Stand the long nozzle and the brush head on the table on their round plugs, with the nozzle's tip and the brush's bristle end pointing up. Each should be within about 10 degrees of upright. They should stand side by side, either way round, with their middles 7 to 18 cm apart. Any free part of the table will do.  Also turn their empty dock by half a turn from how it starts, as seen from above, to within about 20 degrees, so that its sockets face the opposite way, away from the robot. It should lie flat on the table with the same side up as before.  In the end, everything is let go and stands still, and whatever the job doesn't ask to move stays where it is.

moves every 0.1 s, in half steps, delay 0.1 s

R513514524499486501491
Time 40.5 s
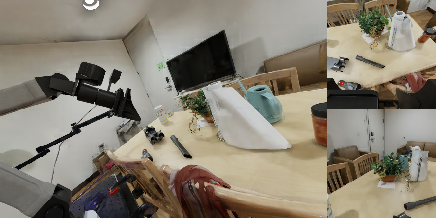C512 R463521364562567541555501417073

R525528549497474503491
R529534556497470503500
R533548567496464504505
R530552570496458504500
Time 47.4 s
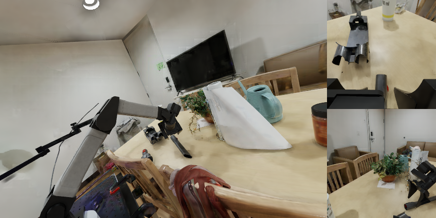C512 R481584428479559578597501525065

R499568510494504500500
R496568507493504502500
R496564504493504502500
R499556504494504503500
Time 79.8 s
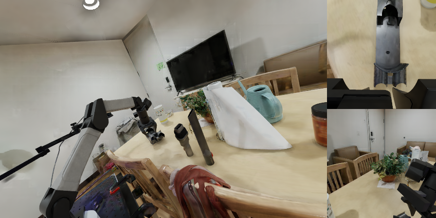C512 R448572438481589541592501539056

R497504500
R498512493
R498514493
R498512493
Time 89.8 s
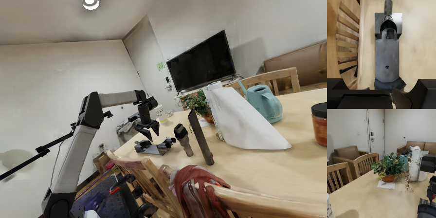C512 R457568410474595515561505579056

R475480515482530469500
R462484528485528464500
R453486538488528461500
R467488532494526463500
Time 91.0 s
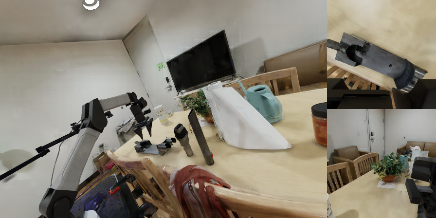C512 R445565417500600505596502472056

R504508496497672506500
R504510498497674506500
R507502504500674503500
R520482522508674494500
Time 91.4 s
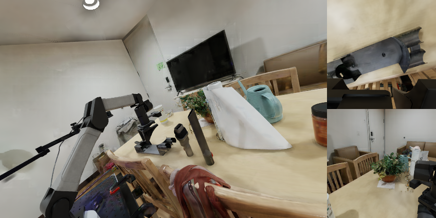C512 R442570413495600496545499411056

R508472552512638481500
R490476574511604474500
R496484571509564476500
R473496571505548477500
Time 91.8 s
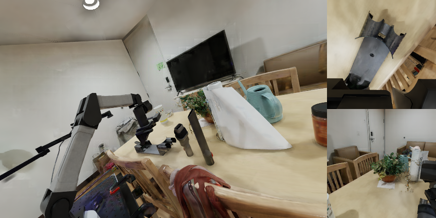C512 R440569415497600495483495402056

R465500569502544477500
R481500554504536482500
R480504553502536483500
R480510544500534483500
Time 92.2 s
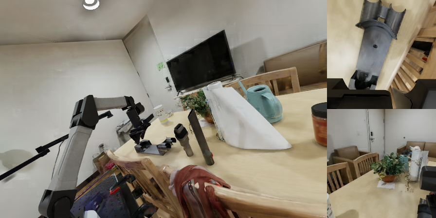C512 R431569423504600494467496406056

R480514541498534484500
R486518529495526487500
R485520522496522490500
R490520516496522490500
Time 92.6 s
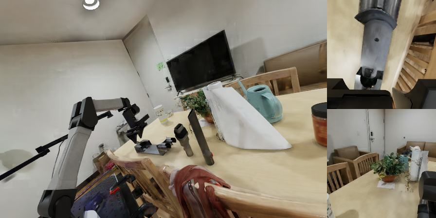C512 R426569429508600495455499411056

R492516514496520490500
R489516514494516492500
R490518513496514493500
R492518511496514493500
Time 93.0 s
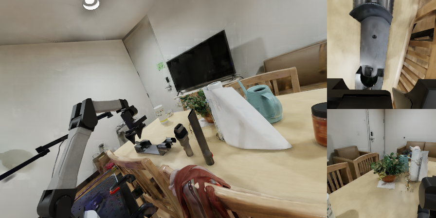C512 R424570431510599493449499414056

R495516509496514493500
R493516510496512493500
R496516510496510493500
R500512508497506494500
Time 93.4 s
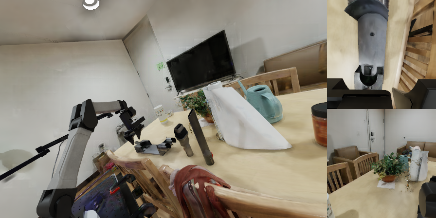C512 R421571432512599492444499417056

R504510504497504494500
R509510503496504496500
R509510503496504496500
R509510503
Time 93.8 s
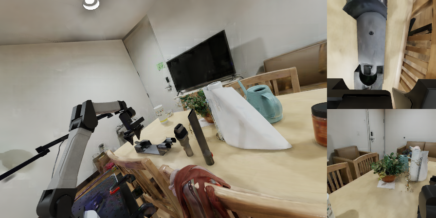C512 R421571432512599491443499418056

R506510500
R503506497
hold
hold
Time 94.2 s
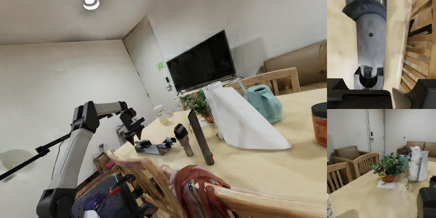C512 R422573432513598489442499419056

R500498503
hold
hold
hold
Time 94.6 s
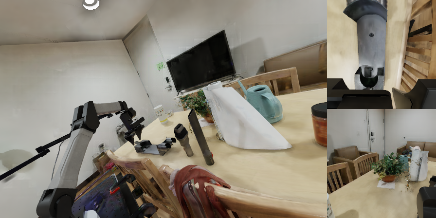C512 R422573432514598489442499419056

R500520500
R501540501
R501554499
R501564499500502500500
R504560504
R506540511507502498500
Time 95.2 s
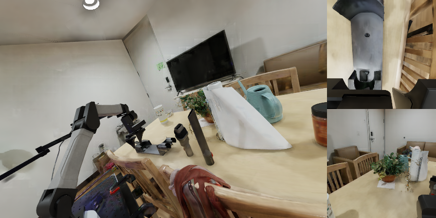C512 R421578430513598486442496419056

R507530515508502497500
R507526513508502497500
R507528510507500498500
R507532507
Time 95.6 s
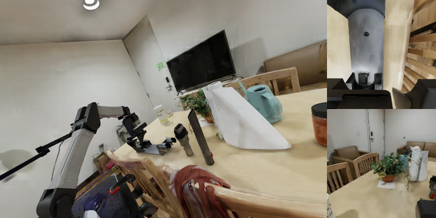C512 R421582431513598487441497419056

R506530508
R507532507
R507530504
R506524503
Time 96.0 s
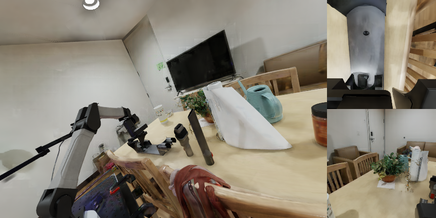C512 R422585431513598487441497419056

R507518504
R506516503
R506514503
R506514503
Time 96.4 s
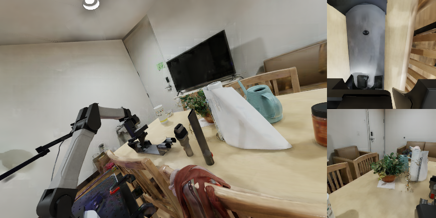C512 R422586431513598488441498419056

R506510503
R504506504
R503502503
hold
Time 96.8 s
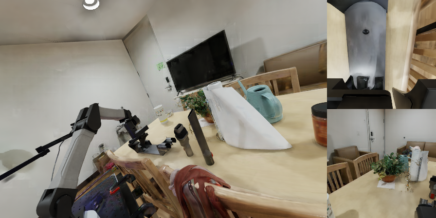C512 R422587432514598489441499419056

hold
hold
hold
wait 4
R499500499499500501460
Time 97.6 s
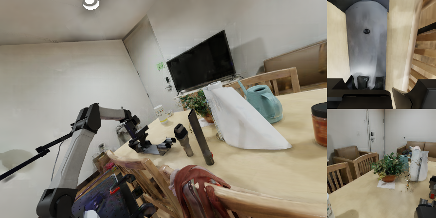C512 R422587432514598489442499419056

R499500499499500501460
R499500499499500501460
R497500497499500501479
R500500500500502500483
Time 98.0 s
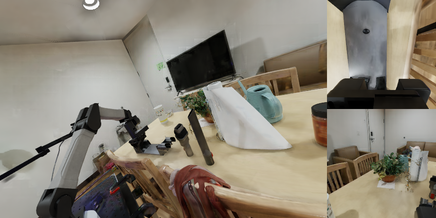C512 R422587432513598489442499419019

R500500500500502500483
R500500500500502500483
R507482498500486500490
R513466498500468500490
R520458500500454500490
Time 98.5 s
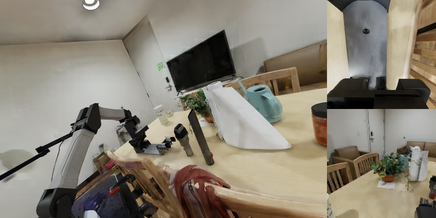C512 R421587431513598489444498417019

R528450505504446498490
R535452506506444497490
R537458505506444497490
R537462508507442496490
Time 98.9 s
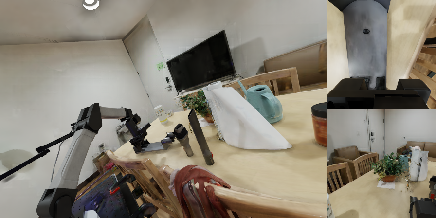C512 R423585430514599491466496406019

R536464509507442496490
R536468512507440496490
R536470518510440496490
R539470520513440495490
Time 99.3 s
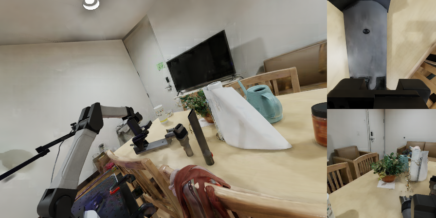C512 R426585428514599493493493400019

R539470523513442495490
R542468529515442495490
R542470532518442495490
R540470530517440497490
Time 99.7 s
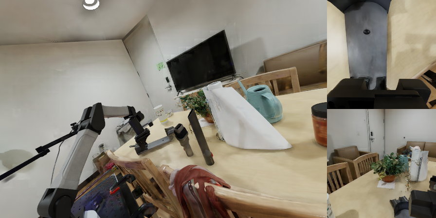C512 R429584427514599495521492403018

R539472532517440497490
R540472533517440497490
R537472533518440498490
R537474533518440498490
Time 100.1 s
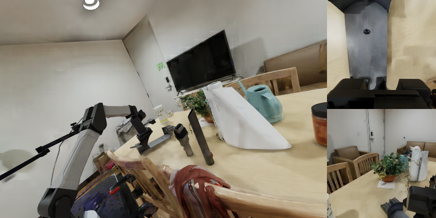C512 R433584426513599499547493412018

R537474533518440498490
R537474533518440498490
R535474533520440500490
R535474533518440501490
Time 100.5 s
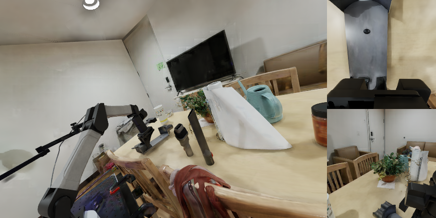C512 R437584426511599504572495431018

R535474533518440501490
R535474533517438500490
R533474526517438500490
R532472525516438501490
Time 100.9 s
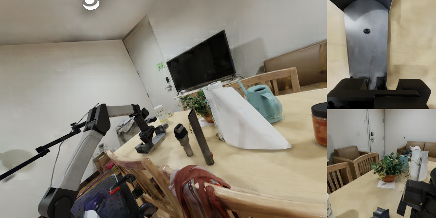C512 R440584427508599507587497451018

R532472522516440501490
R532472522516440501490
R530470518513440501490
R530474521513440501490
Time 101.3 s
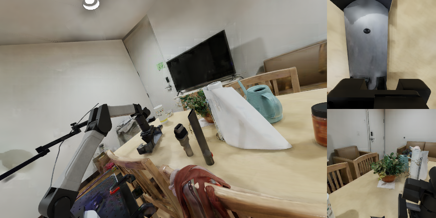C512 R444585427503599511598499481018

R530478518513440501490
R527486512511442503490
R524490509509446503490
R520492511509456503490
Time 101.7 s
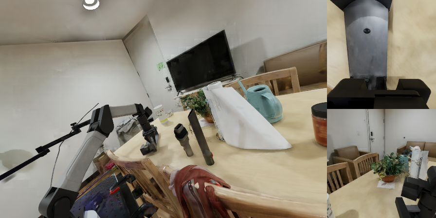C512 R448585427500599513600500504018

R514494511509462503490
R509496508507468504490
R506500508507470504490
R507504507506472506490
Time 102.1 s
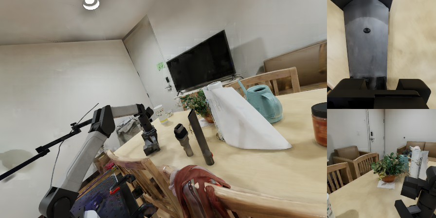C512 R450586428497599514598500522018

R507506504504474504490
R506504506504482504490
R502500504504488504490
R499498504504492504490
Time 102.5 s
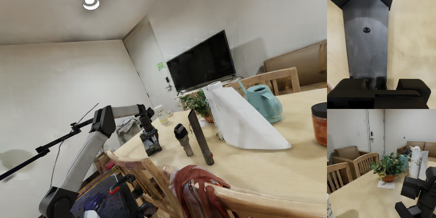C512 R451587428496599514595500531018

R499498504503494503490
R499498504503494503490
R499498504504494504490
R499498504503494503490
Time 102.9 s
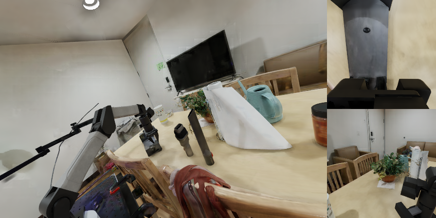C512 R451587428495599514595500532018

hold
hold
hold
hold
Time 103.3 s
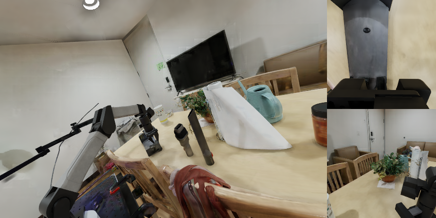C512 R451587428495599514594500535018

hold
R500498503503502503539
R500498503503502503539
R500498503503502503535
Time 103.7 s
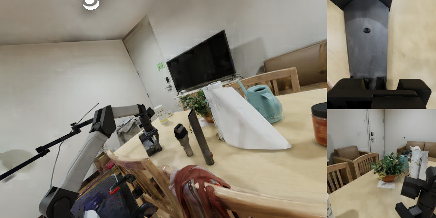C512 R451587428493599515594501535032

R506498500500502497513
R507498498
R507498498497502494500
R507498498
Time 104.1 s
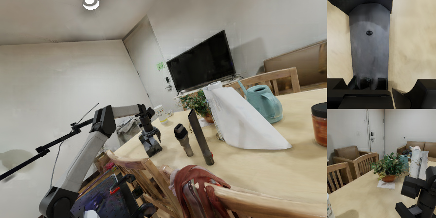C512 R450587429491598516594503535055

R507498498
R506500497
R506464494500502497500
R504428493
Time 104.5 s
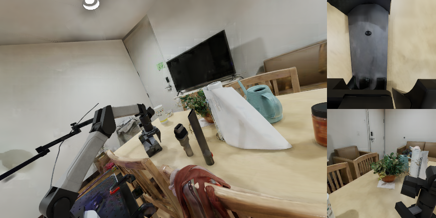C512 R451587429492598516594502535055

R504392496508502494500
R504368496518502490500
R498358484521502490500
R500344489528502485500
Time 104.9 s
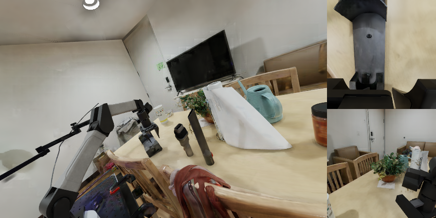C512 R451577429494598519594499535055

R507376504527502487500
R509420508521502490500
R507462507511502494500
R503486500
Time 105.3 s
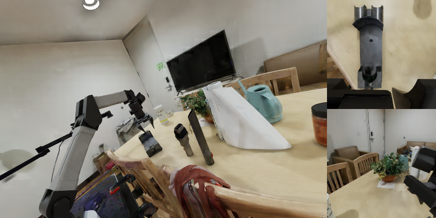C512 R451561428499596529593490534055

R503486497
R501486499
R501484499
R503482500
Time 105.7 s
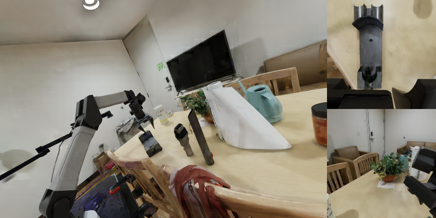C512 R451562428499596528593491534055

R503478503506500497500
R503478503506500497500
R502486504
hold
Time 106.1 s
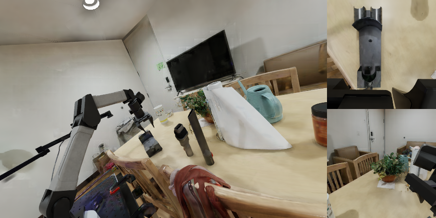C512 R452559428500595531593489534055

R499506499
R499510499
R497508497
R499508499
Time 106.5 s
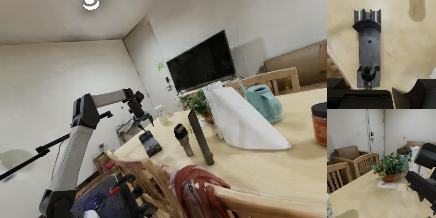C512 R452558429501595531593488534055

R499508499
R499508499
R499508499
R499508499
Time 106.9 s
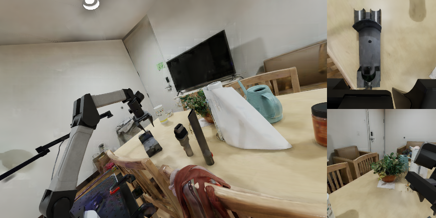C512 R452558428501595531593488534055

R499506499
R499506499
R499506499
R499506499
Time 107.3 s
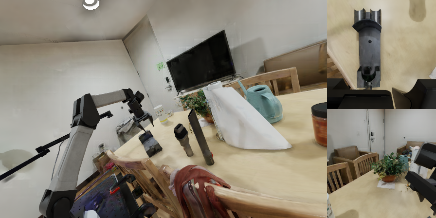C512 R452558428501595531593488534055

R499506499
R499506499
R499506499
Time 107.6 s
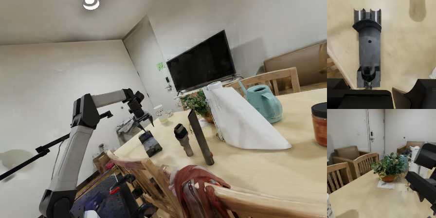C512 R452558428501595531593488534055

R499506499
R499506499
R499506499
R499506499
R499506499
R499506499
R499506499
R499506499
done
